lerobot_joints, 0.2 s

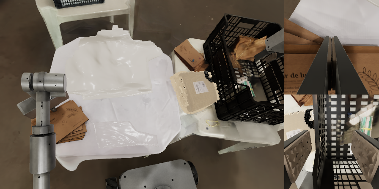R joints 45 37 -45 -97 123 58 56, 487 -378 308, 20 -5 -98, -22 -98 0, 47. L joints 61 105 -107 -92 3 107 -34, 479 510 33, 15 9 -98, 51 -86 -1, 0. Camera 176 295 725, 41 -24 -88, -19 -96 18
{"right_j1.pos": 45.0, "right_j2.pos": 37.2, "right_j3.pos": -45.4, "right_j4.pos": -96.6, "right_j5.pos": 122.7, "right_j6.pos": 57.6, "right_j7.pos": 56.0, "right_grip.pos": 61, "left_j1.pos": 61.4, "left_j2.pos": 105.2, "left_j3.pos": -106.7, "left_j4.pos": -92.4, "left_j5.pos": 2.8, "left_j6.pos": 107.3, "left_j7.pos": -34.2, "left_grip.pos": 0}

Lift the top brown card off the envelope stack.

{"right_j1.pos": 45.0, "right_j2.pos": 37.2, "right_j3.pos": -45.4, "right_j4.pos": -96.6, "right_j5.pos": 122.7, "right_j6.pos": 57.6, "right_j7.pos": 56.0, "right_grip.pos": 61, "left_j1.pos": 63.2, "left_j2.pos": 106.8, "left_j3.pos": -105.5, "left_j4.pos": -95.1, "left_j5.pos": 3.9, "left_j6.pos": 108.1, "left_j7.pos": -34.7, "left_grip.pos": 0}
